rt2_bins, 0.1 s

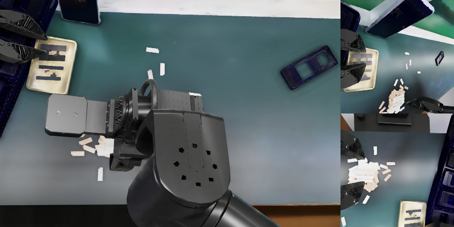R 257 -160 59, 1 28 -96, 100 -3 0, 44. L 420 -26 47, -3 -76 -64, -100 4 1, 21. Camera 156 -209 850, 18 -5 -98, 1 -100 5

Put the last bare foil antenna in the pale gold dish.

0 128 124 131 128 128 128 19 128 129 131 128 128 128 194
